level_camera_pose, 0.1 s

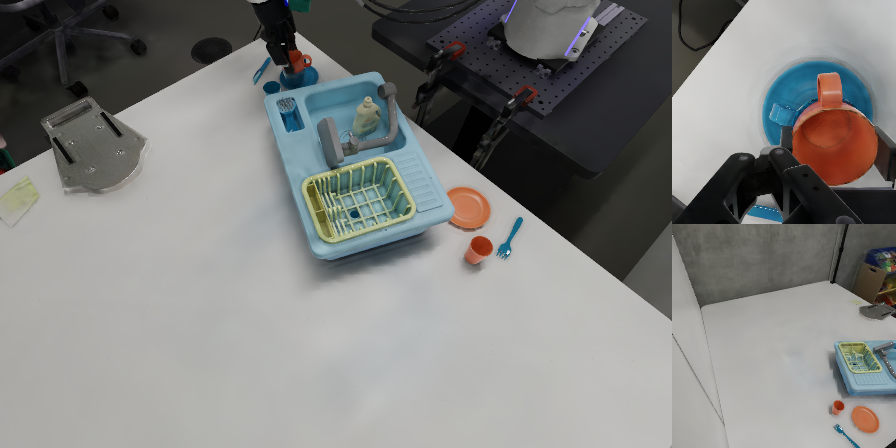R -101 599 751, 23 97 -1, -13 2 -99, 58. Camera 657, 1 89 46, 100 -1 0
R475650438523597499487502401058

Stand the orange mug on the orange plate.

R477643438527596499488502401038
